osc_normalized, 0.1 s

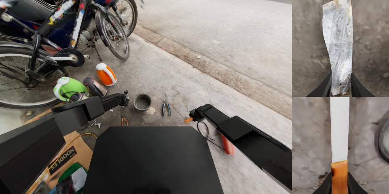R 406 -374 27, -3 2 -100, -90 -43 2, 21. L 533 227 42, 7 -1 -100, -22 -97 -1, 26. Base. Camera 217 24 752, 49 1 -87, 0 -100 -1

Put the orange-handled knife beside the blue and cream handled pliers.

[0.023, 0.037, 0.047, 0.005, -0.013, 0.100, 0.81, -0.012, -0.002, 0.059, -0.004, 0.014, -0.010, 0.75, 0.000, 0.000, 0.000]
